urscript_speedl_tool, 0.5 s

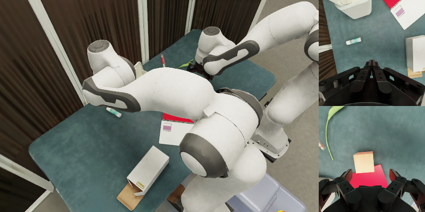R 222 951 774, -1 100 1, 89 2 -46, 85. L -200 813 526, -3 100 0, 65 2 -76, 1. Camera 1107, 0 85 53, 100 0 0

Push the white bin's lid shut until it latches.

speedl(in_tool([-0.003, -0.012, 0.062, -0.01, 0.00, -0.05]), a=5) # right
rq_move(0) # right
speedl(in_tool([0.126, -0.236, 0.040, -0.01, 0.01, 0.00]), a=5) # left
rq_move(255) # left
